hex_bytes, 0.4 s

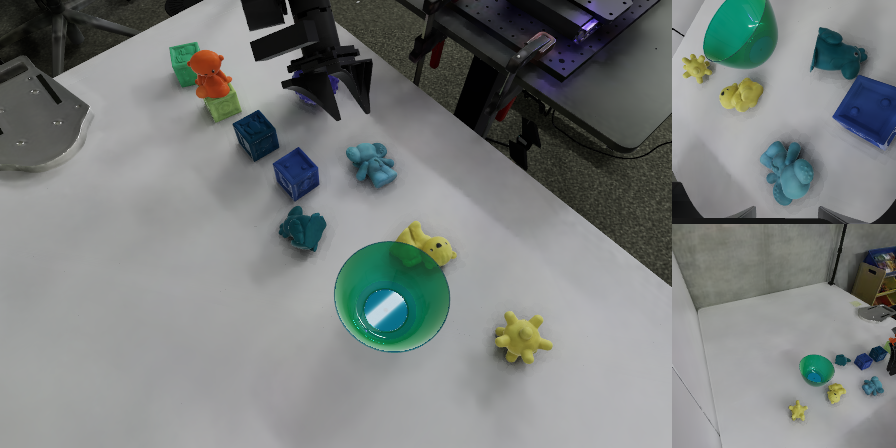R 19 533 471, 24 66 -71, -83 52 20, 53. Camera 627, -1 89 45, 100 1 0

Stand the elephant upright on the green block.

7EE7FF80A80D80880A4D0
